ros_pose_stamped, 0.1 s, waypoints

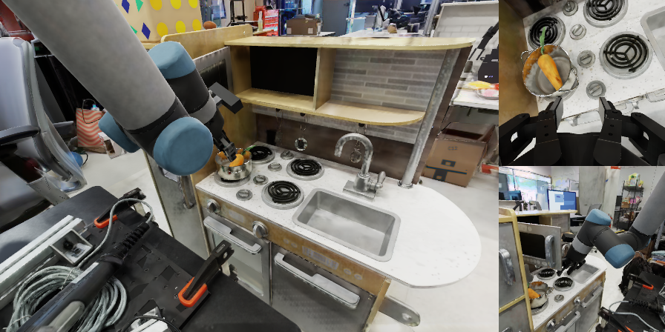R 584 88 254, 48 11 -87, -20 -95 -23, 43. Camera 195 -331 571, 63 55 -54, 63 -78 -5
pose: {position: {x: 0.5841, y: 0.0883, z: 0.2545}, orientation: {x: -0.959, y: 0.126, z: -0.237, w: 0.089}}
gripper: {position: 0.0433}

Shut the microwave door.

pose: {position: {x: 0.4689, y: 0.0414, z: 0.2955}, orientation: {x: -0.901, y: 0.300, z: -0.310, w: 0.047}}
gripper: {position: 0.0435}
